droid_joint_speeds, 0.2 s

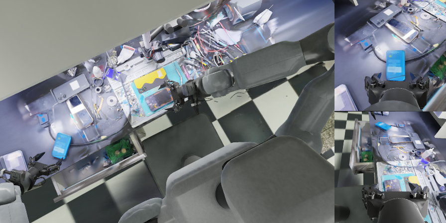R joints 66 49 -111 130 87 -19 0, 361 20 160, 22 56 -80, 98 -14 17, 89. L joints 69 18 7 -81 -66 -3 44, 365 570 63, 37 -33 -87, -67 -74 0, 88. Camera 186 84 1144, 12 -6 -99, -44 -90 0

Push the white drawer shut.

[0.00, 0.00, 0.00, 0.00, 0.00, 0.00, 0.00, 0.00, -0.17, 0.17, 0.46, -0.19, -0.26, -0.25, -0.22, 0.46]
